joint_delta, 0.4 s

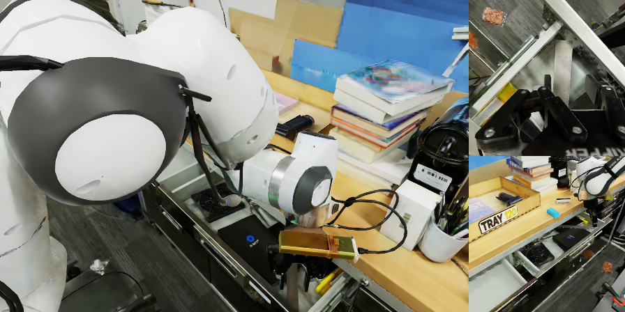R joints -32 14 24 -131 -24 128 -36, 452 -105 -87, -27 -19 -95, -70 71 5, 46. Camera 85 -325 573, 53 60 -60, 75 -66 0

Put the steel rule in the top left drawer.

R507547483505475539558499
